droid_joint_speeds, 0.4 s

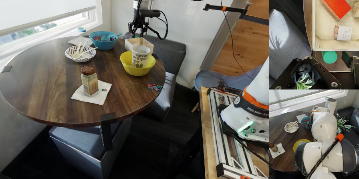R joints -11 37 -23 -86 15 119 2, 618 -334 58, -3 1 -100, 63 77 -1, 58. Camera 365 513 371, 19 -73 -66, -93 -34 11

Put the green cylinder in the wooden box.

[-0.01, 0.00, 0.01, 0.00, -0.01, 0.00, 0.01, 0.94]
